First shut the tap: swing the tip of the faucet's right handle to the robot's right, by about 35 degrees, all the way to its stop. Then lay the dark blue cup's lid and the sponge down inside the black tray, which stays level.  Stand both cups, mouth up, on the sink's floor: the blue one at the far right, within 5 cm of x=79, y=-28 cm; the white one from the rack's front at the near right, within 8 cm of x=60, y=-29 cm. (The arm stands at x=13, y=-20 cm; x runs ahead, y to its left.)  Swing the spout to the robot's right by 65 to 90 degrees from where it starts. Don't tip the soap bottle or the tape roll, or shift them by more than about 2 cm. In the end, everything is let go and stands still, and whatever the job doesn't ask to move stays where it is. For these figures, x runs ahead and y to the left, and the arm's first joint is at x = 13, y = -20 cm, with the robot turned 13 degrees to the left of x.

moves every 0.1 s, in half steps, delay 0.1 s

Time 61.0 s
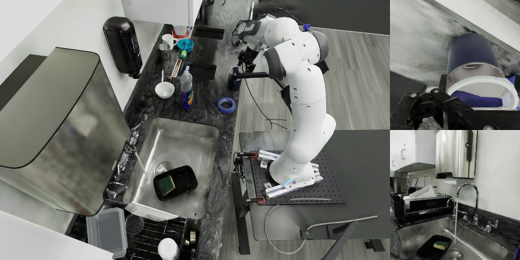C556 R570740516472595490532500405083e588628412

R525366505
R521340494
R517330483
R508332465
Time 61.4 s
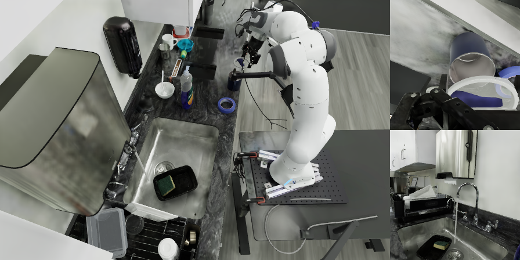C556 R575721517473596490532499405083e592624408

R500338453
R484348435
R474356422
R461370403
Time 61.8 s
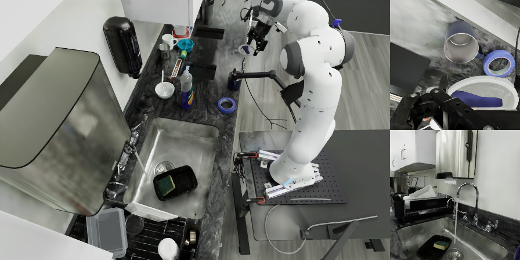C556 R576698511473596490531499405083e600617399

R452380388
R446408386499500507490
R443432386499498507490
R445452390499498507490
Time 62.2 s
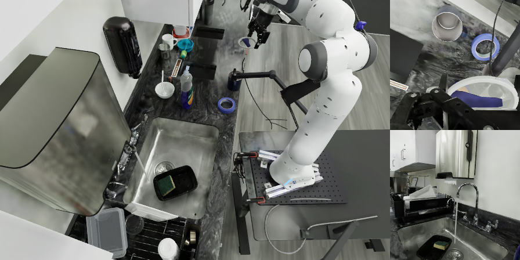C556 R571681499474596491530499405083e610612388

R456472415499498507490
R453480415501498506490
R450484413501498506490
R442484403
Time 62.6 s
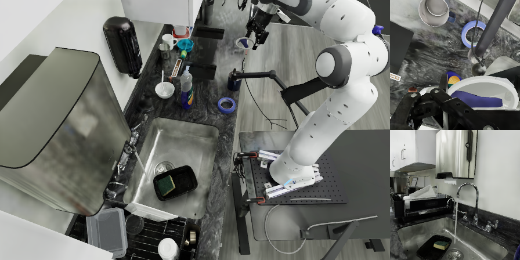C556 R566676488474596490530498405083e618610380

R449488420503496505490
R448496418505496504490
R446504417506498502490
R439512411506498502490
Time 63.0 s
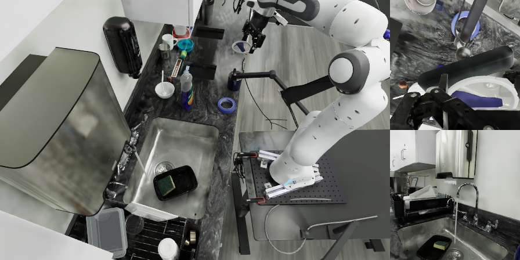C556 R560674478475596489531497405083e623610375

R445512429507498504490
R445522429507498504490
R445532429507498504490
R440540422507498504490
